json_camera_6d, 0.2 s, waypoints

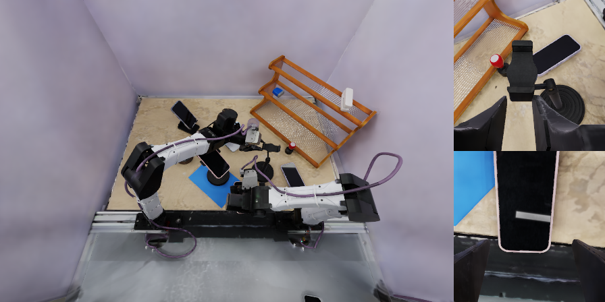R 86 213 774, -5 -3 100, 99 -10 5, 89. L 144 -23 743, 96 24 17, -20 96 -19, 26. Camera 855, 1 -48 -88
{"right": {"position": [0.086, 0.213, 0.774], "rotation": [-0.096, -0.995, -0.038, 0.994, -0.098, 0.048], "gripper": 0.089}, "left": {"position": [0.144, -0.023, 0.743], "rotation": [0.205, -0.147, -0.968, -0.205, 0.960, -0.189], "gripper": 0.026}}

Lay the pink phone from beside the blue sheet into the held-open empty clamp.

{"right": {"position": [0.082, 0.225, 0.793], "rotation": [-0.094, -0.995, -0.024, 0.994, -0.095, 0.053], "gripper": 0.089}, "left": {"position": [0.144, -0.023, 0.743], "rotation": [0.205, -0.159, -0.966, -0.203, 0.958, -0.201], "gripper": 0.000}}
